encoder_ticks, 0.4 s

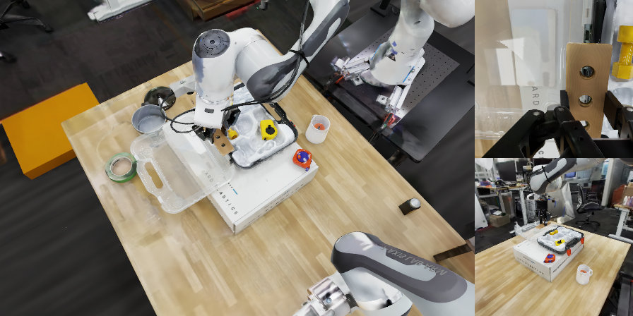R joints -13 40 4 -78 -3 120 -92, 727 -131 229, 2 -1 -100, -99 14 -2, 40. Camera 1001 268 1027, -30 -34 -89, -75 66 0
1896,2504,2099,1159,2008,3410,1004,40

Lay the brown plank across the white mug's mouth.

1895,2325,2104,874,2025,3518,1042,28
